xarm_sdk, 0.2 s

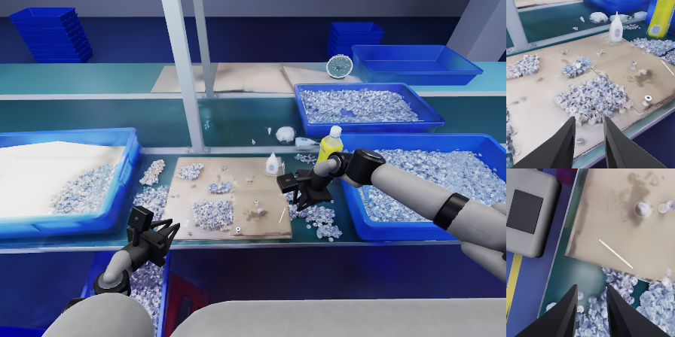R 489 -76 118, -6 36 -93, 96 29 5, 23. L 410 256 141, 83 -47 -29, -50 -87 0, 23. Base. Camera 65 60 690, 70 -1 -71, -1 -100 1
right.set_servo_cartesian([488.7, -76.3, 117.5, 177.0, -21.1, 108.0])
right.set_gripper_position(221)
left.set_servo_cartesian([410.2, 255.6, 140.6, -179.5, -73.0, -30.3])
left.set_gripper_position(218)
base.move(0.0, 0.0, 0.0)

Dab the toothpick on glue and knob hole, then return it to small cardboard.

right.set_servo_cartesian([496.1, -71.1, 112.8, 177.9, -17.5, 114.5])
right.set_gripper_position(226)
left.set_servo_cartesian([410.3, 255.5, 140.6, -179.3, -73.1, -30.4])
left.set_gripper_position(227)
base.move(-0.3, -0.1, 0.0)
